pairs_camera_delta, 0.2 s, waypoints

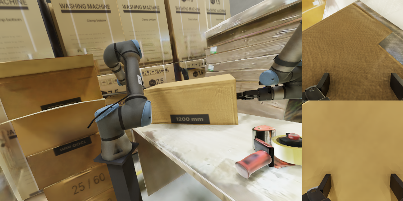R 509 -24 803, -87 7 48, 49 18 86, 87. L 26 11 1062, 49 51 -71, 43 57 70, 88. Camera 353, -18 -96 -20

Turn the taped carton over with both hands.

R: position x=+18 y=-17 z=-14 rotation rx=+0.2 ry=+0.0 rz=+0.0 grip=-1 | L: position x=-18 y=-36 z=+8 rotation rx=-0.3 ry=-0.1 rz=-0.1
